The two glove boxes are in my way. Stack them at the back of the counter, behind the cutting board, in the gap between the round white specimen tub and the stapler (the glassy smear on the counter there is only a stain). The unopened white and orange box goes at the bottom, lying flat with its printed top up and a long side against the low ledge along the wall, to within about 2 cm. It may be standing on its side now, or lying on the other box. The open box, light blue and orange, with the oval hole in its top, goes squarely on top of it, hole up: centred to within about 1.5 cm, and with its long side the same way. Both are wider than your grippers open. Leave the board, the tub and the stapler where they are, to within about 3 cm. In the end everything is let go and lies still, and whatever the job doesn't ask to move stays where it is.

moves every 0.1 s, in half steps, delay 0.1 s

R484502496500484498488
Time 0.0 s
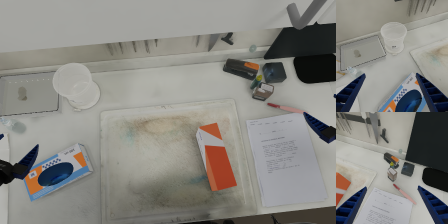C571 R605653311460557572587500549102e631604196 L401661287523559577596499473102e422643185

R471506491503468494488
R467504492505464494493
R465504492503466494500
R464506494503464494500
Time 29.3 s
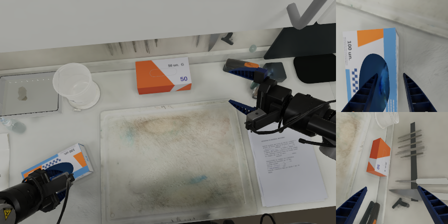C571 R546658328428544554484414549102e632590243 L416705264520592534547521414051e410627176

L500500502500500500460
L500500502500500500463
L500500500500500500469
L500500500500500500469
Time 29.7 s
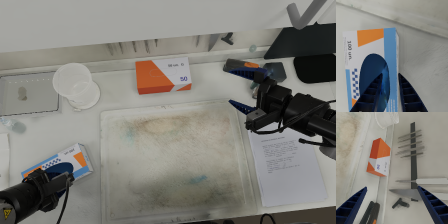C571 R546658328428544554484414549102e632590243 L416705264520592534547521414032e410627176

L500500500500500500469
L500494500
L500490500
L502480502
L502472504
L505466507
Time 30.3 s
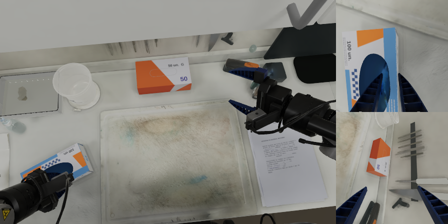C571 R546658328428544554484414549102e632590243 L417702264521592533547521414031e409626176

L509464507
L505476507
L500490504
L498496502
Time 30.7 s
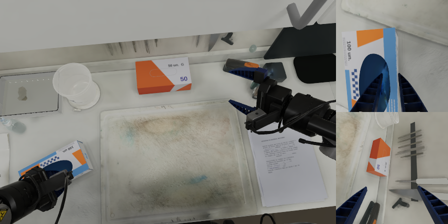C571 R546658328428544554484414549102e632590243 L418698265521592533547521414031e408625176

hold
hold
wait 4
L512498505
L521496512500502500490
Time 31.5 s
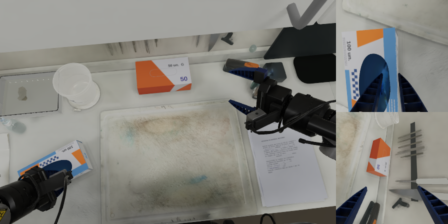C571 R546658328428544554484414549102e632590243 L418697265520592534547521414031e408625177

L526494517
L526494517500504500490
L527494515e488496517
L524494517502504500490e486492517
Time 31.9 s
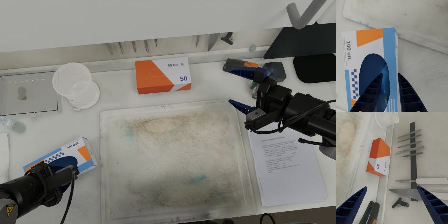C571 R546658328428544554484414549102e632590243 L424696268521592533546520414031e407626180

L524494517
L519496512500504500490
L519496510
L521496512
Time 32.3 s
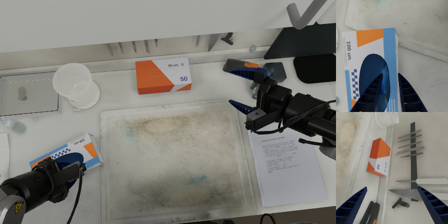C571 R546658328428544554484414549102e632590243 L428695271521592533544521413031e405626183

L526494517502504500490
L528494517e487494523
L529496515500504500490e483490524
L525496515
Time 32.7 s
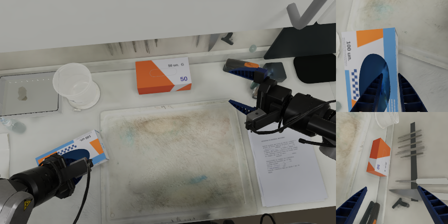C571 R546658328428544554484414549102e632590243 L433694274522592533542521412031e404626187

L524494517500504500490
L524494517
L526494517502504500490
L526494517e489492525
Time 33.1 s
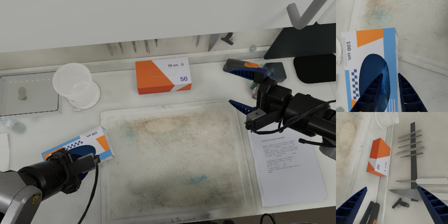C571 R546658328428544554484414549102e632590243 L437692277522592532540521411031e403626192

L526494517500504498490e485488529
L525494515
L524496517502504500490
L526496517
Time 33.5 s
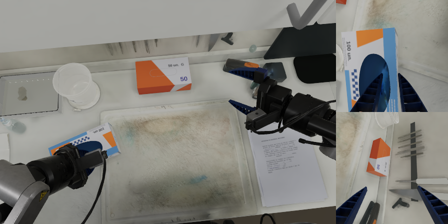C571 R546658328428544554484414549102e632590243 L442691280523592532538522410031e401626197

L529494515e493494531
L527494515500504500490e488488533
L522494516
L524496519
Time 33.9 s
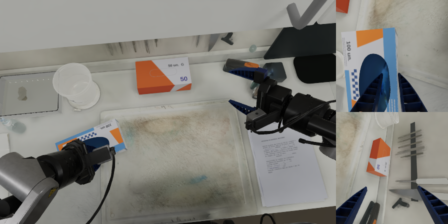C571 R546658328428544554484414549102e632590243 L447690283524592532537522410031e401626203

L524496519502504500490
L524496519e494490534
L524496519e492486537
L522494518500504500490
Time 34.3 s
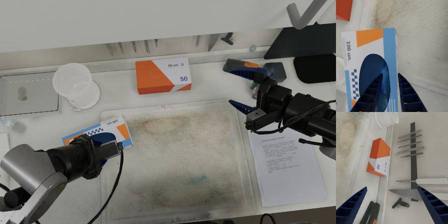C571 R546658328428544554484414549102e632590243 L452689286524592532536522409031e401626209

L524496519
L522496518500504500490
L524496519e498492534
L522496520502504500490e498486536
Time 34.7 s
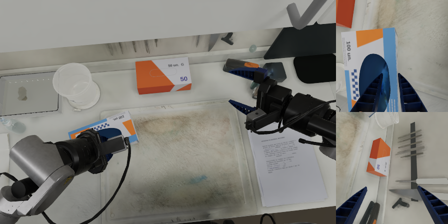C571 R546658328428544554484414549102e632590243 L457688290525592531534522408031e402627215

L520496520
L522498520
L524496521500504500490
L524496521e502488536
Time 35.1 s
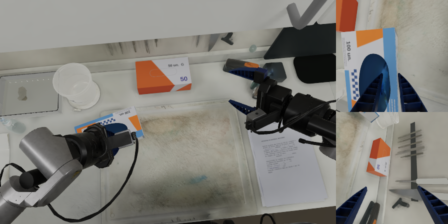C571 R546658328428544554484414549102e632590243 L461688294526592531531522408031e403626221

L524496523e500484538
L520496520502504500490
L520496520
L522498520500504500490
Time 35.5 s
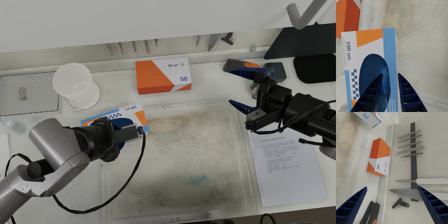C571 R546658328428544554484414549102e632590243 L466687298526591531530523407031e404624228

L522498522e508490535
L522498524e506484537
L520496524502504500490
L520496522
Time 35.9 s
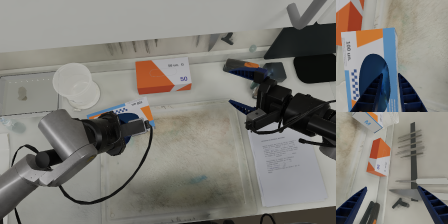C571 R546658328428544554484414549102e632590243 L469686302527591530528523407031e406624234

L522498522500504500490
L520498522
L520498522e511486531
L520498522500504500490e509482531
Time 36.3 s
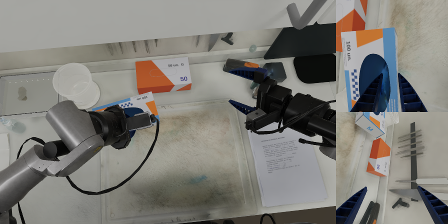C571 R546658328428544554484414549102e632590243 L474686306528591530527522406031e410624239

L517498526
L519498526
L520500524502504500490
L518500524
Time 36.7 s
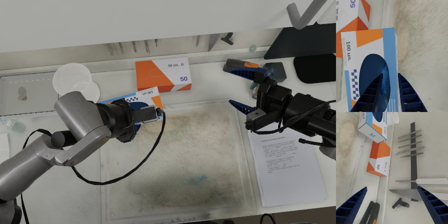C571 R546658328428544554484414549102e632590243 L477686311528592529524523406031e412622244

L520498524e513486528
L520498524500504500490e513482528
L515498526
L515498528
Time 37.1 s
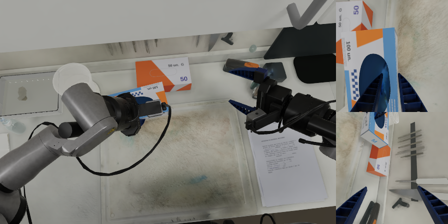C571 R546658328428544554484414549102e632590243 L480685316528592529523523405031e415620249

L517500526502504500490
L517500526
L519500526
L519498526500504500490
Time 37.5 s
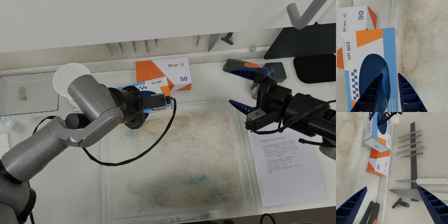C571 R546658328428544554484414549102e632590243 L484685321528591529521523405031e420620253

L517500526e520488522
L515500526e518486522
L515498526502504500490
L517498526
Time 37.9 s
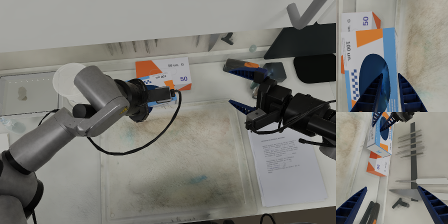C571 R546658328428544554484414549102e632590243 L487685326529591528519523405031e424619257

L517500526
L517500526500502500490
L517500526
L517498528502504500490
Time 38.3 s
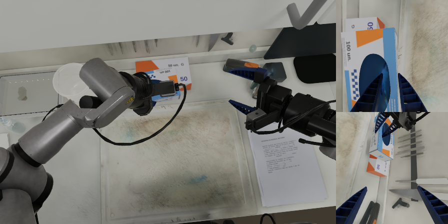C571 R546658328428544554484414549102e632590243 L490685331529591528518523404031e429618260

L517498526
L517498526
L517500526500502500490
L517502526
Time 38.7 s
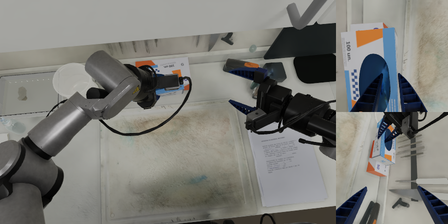C571 R546658328428544554484414549102e632590243 L493685336530591528516524404031e434617264

L515502526500504500490
L516500524
L514498524
L514498522
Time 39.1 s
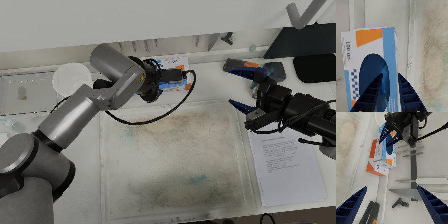C571 R546658328428544554484414549102e632590243 L495686341530591527514523404031e440616266

L510498515
L509502513502502500490
L508506515
L508506515
